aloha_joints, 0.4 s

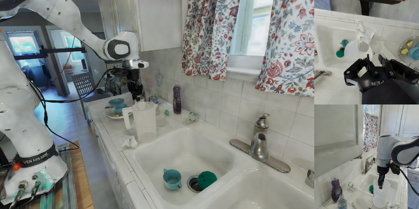R joints -12 -5 23 -134 1 129 6, 480 90 234, -2 -3 -100, -9 100 -3, 40. Camera 171 -684 532, 46 80 -39, 85 -52 -8
[-0.217, -0.084, 0.407, -2.337, 0.012, 2.254, 0.105, 0.46]

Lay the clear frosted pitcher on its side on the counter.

[-0.219, -0.015, 0.408, -2.372, -0.040, 2.368, 0.165, 0.46]
